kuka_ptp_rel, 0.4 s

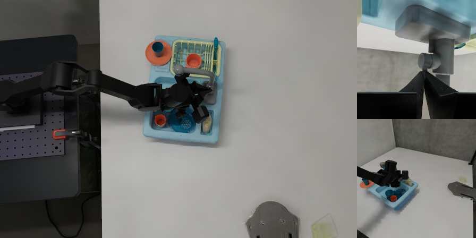R joints -6 146 94 25 -21 166, 644 -5 162, 86 27 -42, -32 95 -5, 0. Camera 519 -348 1207, 1 24 -97, 100 -8 -1

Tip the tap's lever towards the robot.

PTP_REL {A1 0.14, A2 -0.74, A3 -2.36, A4 1.76, A5 0.12, A6 0.06}
